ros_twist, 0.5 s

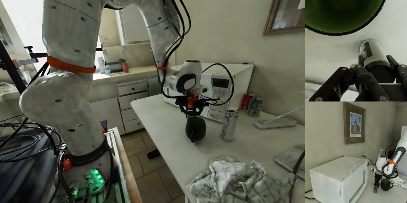R 539 82 61, 10 8 -99, -57 82 1, 44. Camera 96 -384 469, 35 84 -42, 90 -42 -9

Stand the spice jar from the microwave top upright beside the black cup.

twist: {linear: {x: -0.001, y: 0.000, z: 0.000}, angular: {x: 0.00, y: 0.00, z: 0.00}}
gripper: {position: 0.004}
